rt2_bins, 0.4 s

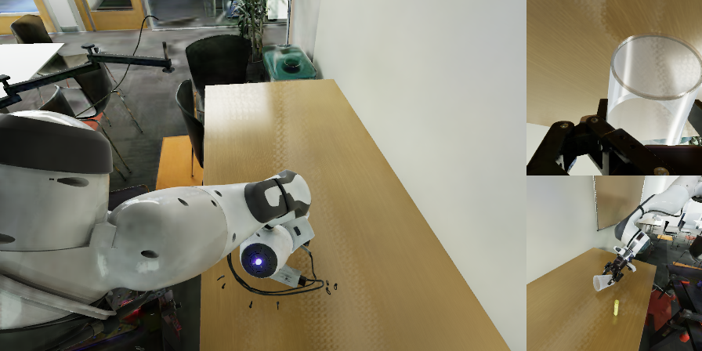R 583 -16 83, 48 57 -67, -74 67 4, 77. Camera 324 -467 798, 25 67 -70, 94 -35 1

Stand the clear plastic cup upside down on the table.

0 122 124 132 143 118 127 34
